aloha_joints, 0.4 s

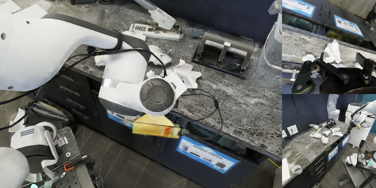R joints -63 -9 71 -141 63 146 -97, 525 118 129, 30 42 -85, -82 57 0, 87. Camera 284 -221 757, 27 51 -81, 88 -47 0
[-1.105, -0.164, 1.236, -2.463, 1.092, 2.543, -1.698, 1.00]

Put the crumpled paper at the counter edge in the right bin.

[-1.123, 0.074, 1.272, -2.472, 1.229, 2.716, -1.939, 1.00]
